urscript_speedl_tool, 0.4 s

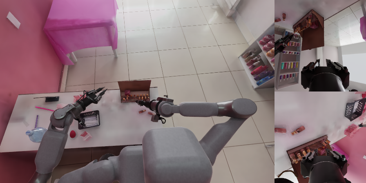R -10 920 352, -55 71 43, -81 -58 -7, 26. L -219 767 382, 60 31 74, -77 -2 63, 21. Camera 1045, -1 90 43, 100 1 0

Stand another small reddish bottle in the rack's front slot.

speedl(in_tool([0.022, -0.071, -0.072, -0.16, 0.26, 0.66]), a=5) # right
rq_move(178) # right
speedl(in_tool([0.000, 0.000, 0.000, 0.00, 0.00, 0.00]), a=5) # left
rq_move(196) # left
